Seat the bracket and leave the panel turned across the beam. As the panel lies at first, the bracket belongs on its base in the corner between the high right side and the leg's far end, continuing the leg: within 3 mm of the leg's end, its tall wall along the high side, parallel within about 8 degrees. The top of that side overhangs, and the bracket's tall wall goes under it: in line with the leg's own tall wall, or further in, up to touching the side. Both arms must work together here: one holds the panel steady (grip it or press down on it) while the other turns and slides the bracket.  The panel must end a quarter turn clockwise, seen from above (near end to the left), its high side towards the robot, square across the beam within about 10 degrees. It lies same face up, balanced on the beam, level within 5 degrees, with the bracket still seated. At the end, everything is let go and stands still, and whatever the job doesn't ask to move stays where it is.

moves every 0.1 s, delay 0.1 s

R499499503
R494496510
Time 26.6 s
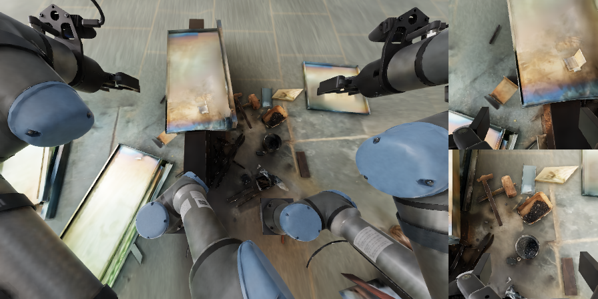C571 R579590326500587548600500499087 L422592332503588548600500495088

R488492523499499502500
R480489536499499503500
R474489549498498504500
R468489560498498505500
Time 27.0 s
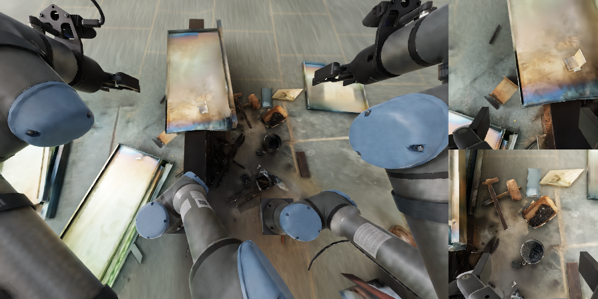C571 R574587335498588547600503500087 L422592332503588548600500495088

R463492571498498505500
R458497580498498506500
R452505588498498506500
R449514594497497507500
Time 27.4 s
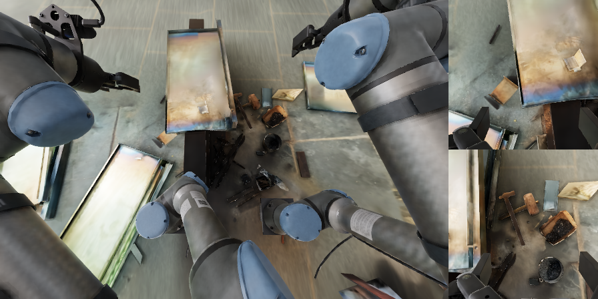C571 R560585361491589545600509502087 L422592332503588548600500495088

R447524598497497507500
R446534600497497507500
R445545599497498507500
R445556597496497507500
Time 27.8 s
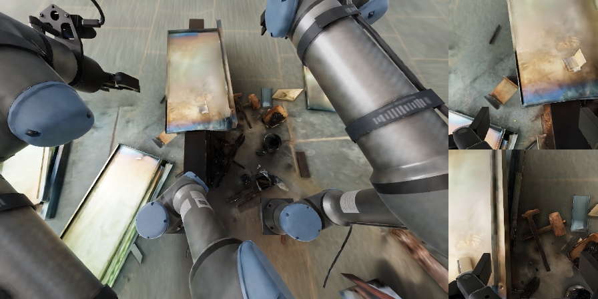C571 R541595397481589541598518505087 L422592332503588548600500495088

R447565591496497507500
R451572584497497507500
R454576575497498507500
R457578566497498506500
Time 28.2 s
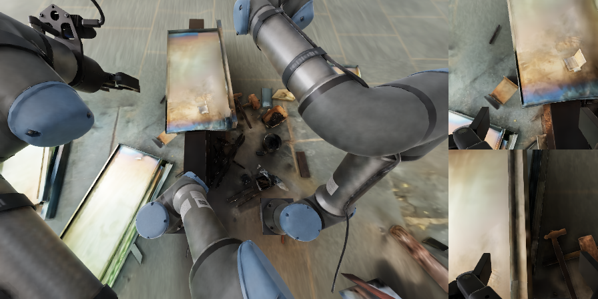C571 R523618430472589536596527508087 L422592332503588548600500495088

R462578555497498505500
R468574545497498505500
R474566536498498505500
R479555527498499504500
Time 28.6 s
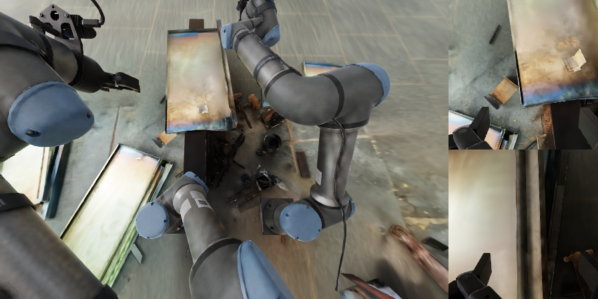C571 R509646449465588532594534509087 L422592332503588548600500495088

R486542519
R491525511
R495512505
R498503501
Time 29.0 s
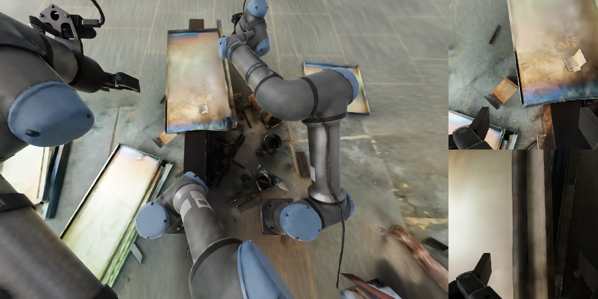C571 R505660456462587531593537509087 L422592332503588548600500495088

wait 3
L500502503500502500500
L500510512500507499500
L502521526500514499500
L504534539499521498500
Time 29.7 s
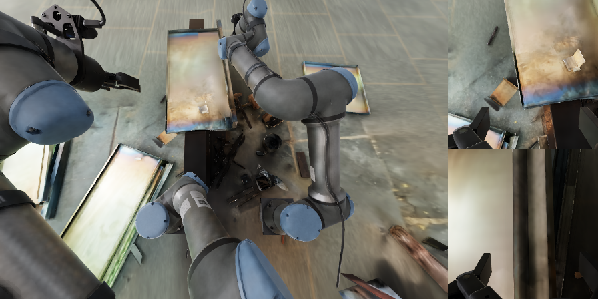C571 R504660456462587531593537509087 L422594334505588548600500490088

L509545548500527497500
L514556553501532496500
L522566555503535495500
L529573553504536494500
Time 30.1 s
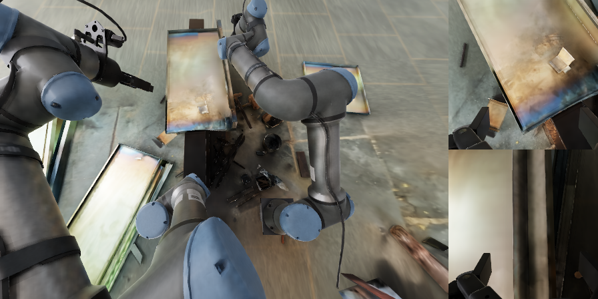C571 R504660456462587531593537509087 L426610352524587543590497457088

L536579548505536493500
L541581541506535493500
L545580533508533493500
L546575524508529493500
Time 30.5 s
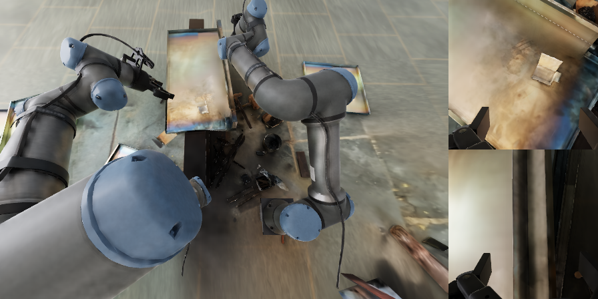C571 R504660456462587531593537509087 L439638368548581533562495421088

L544568516508525493500
L539558509507520493500
L531544505506515494500
L520528502504509496500
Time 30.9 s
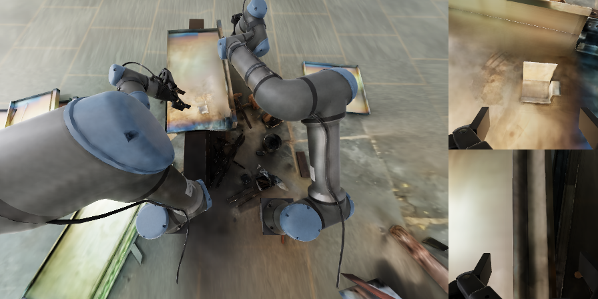C571 R504660456462587531593537509087 L454662374564574523535499406088

L509512500501504499500
L502504499
hold
hold
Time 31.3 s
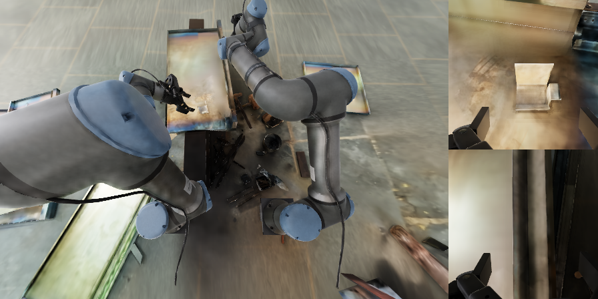C571 R504660456462587531593537509087 L458667374566572521530500405088

hold
R495510504
R486530510
R483537513500500501500
R489524508
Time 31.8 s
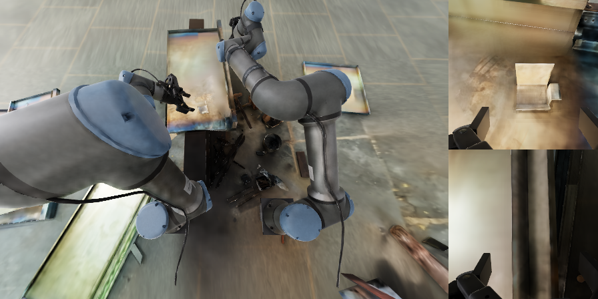C571 R502666458462587531593537509087 L457667374566572521530501405088

R497506503
hold
hold
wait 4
R500499500500500500460 L501500500500500500460
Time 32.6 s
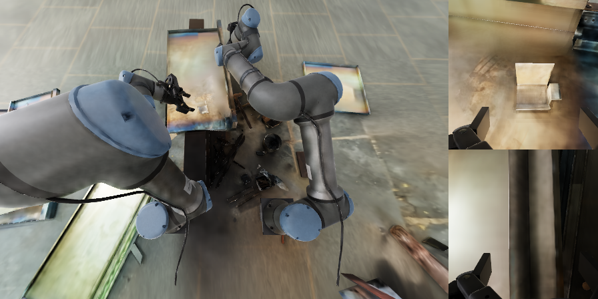C571 R500671459462587531592537509087 L457667374566572521530500405088

R500499500500500500460 L501500500500500500460
R500499500500500500460 L500500500500500500460
R500499500500500500460 L500500500500500500460
R500499500500500500460 L500500500500500500475
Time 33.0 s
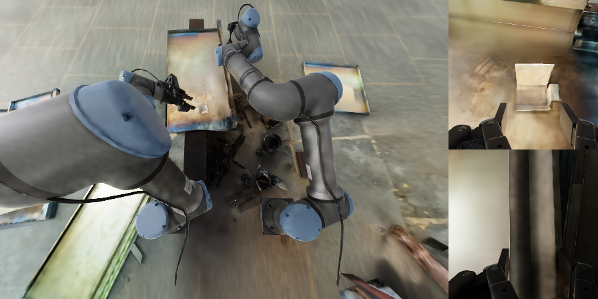C571 R500671459462587531592537509052 L458667374566572521530500404051

R499499500500500500460 L500500500500500500485
R499499500500500500460
R499499500500500500460
hold
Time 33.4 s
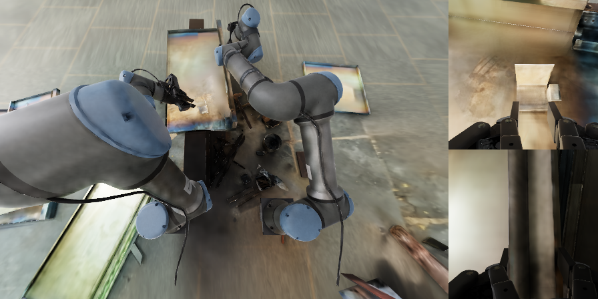C571 R500670459462587531592537509050 L458667374566572521530500404031

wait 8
L503505501
L507510502
L510514503
L511513502500501500500
L511513502
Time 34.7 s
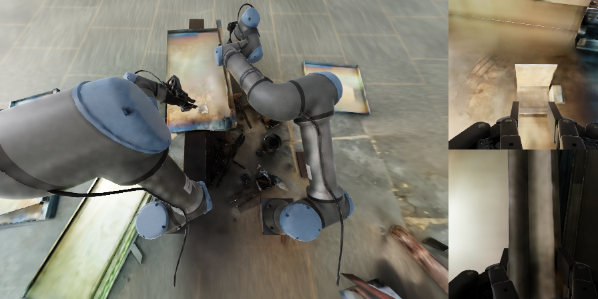C571 R500670459462587531592537509050 L460670375566572521529501404031

L511513502
L511513502
L512512503
L512512502
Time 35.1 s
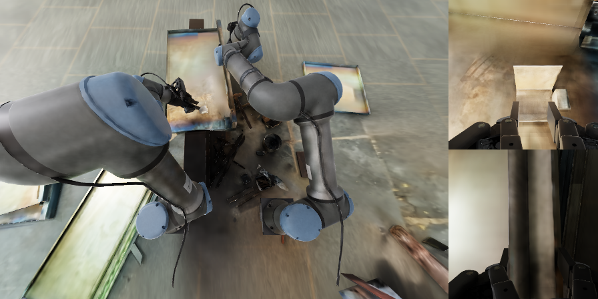C571 R500670459462587531592537509050 L463674376566572521529501404031

L512512503
L512512502
L513512503
L514510503
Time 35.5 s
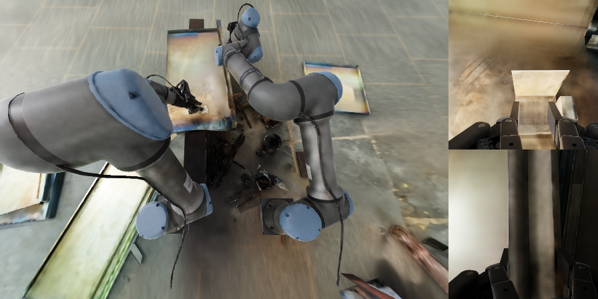C571 R500670459462587531592537509050 L467679378566572521529501404031

L515508503
L516504502499507499500
L517502502499513499500
L517500502500518500500
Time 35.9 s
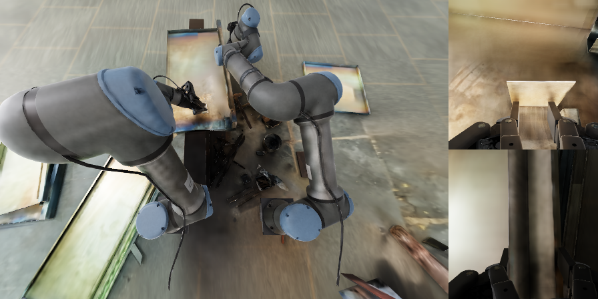C571 R500670459462587531592537509050 L472681379567572517525500403031

L517500500500517500500
L516500499500515500500
L516501499499511500500
L517501499500508500500
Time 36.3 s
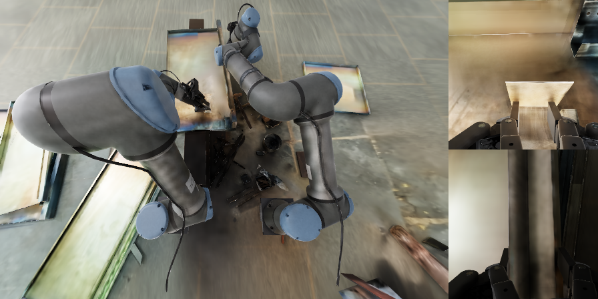C571 R500670459462587531592537509050 L478681379570572503505500400031

L517501499500506500500
L517500498500505500500
L517500499500503500500
L517501499
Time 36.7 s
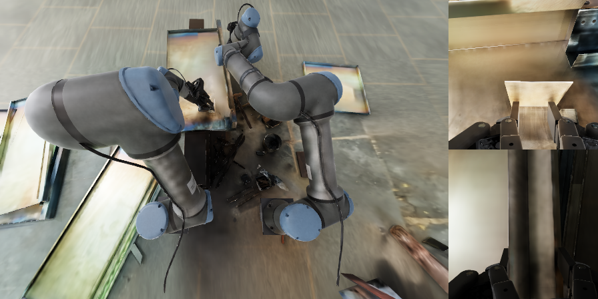C571 R500670459462587531592537509050 L484682378569572498497500400031

L517501500
L517501499
L517501498499499500500
L517501498499498500500
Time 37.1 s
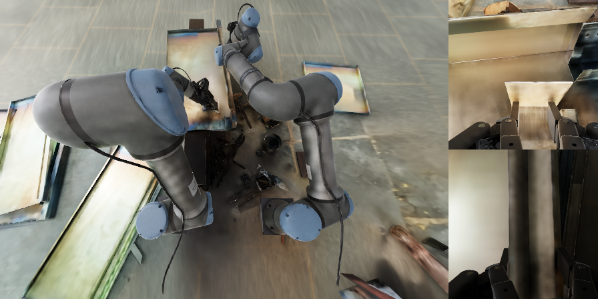C571 R500670459462587531592537509050 L490682379569572498496500400031

L517501499500496500500
L517501499500496499500
L517501499500495499500
L518501500500495500500
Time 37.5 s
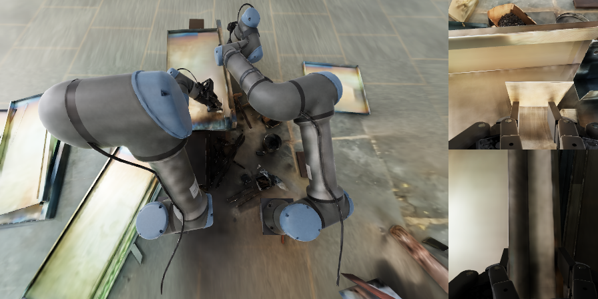C571 R500670459462587531592537509050 L496682379569572501501500400031

L518501500500494500500
L517501501500494500500
L516501500499495500500
L516501500500497500500
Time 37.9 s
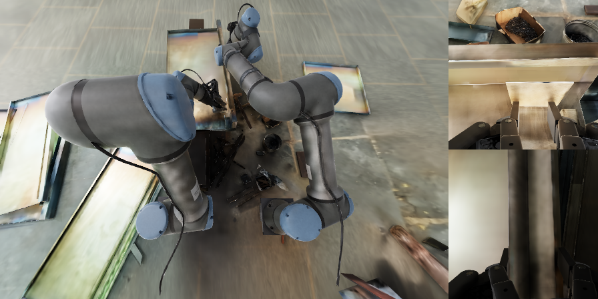C571 R500670459462587531592537509050 L502682379569572506508500400031

L510501499
L504501499
L500501504499502500500
L498501508499504500500
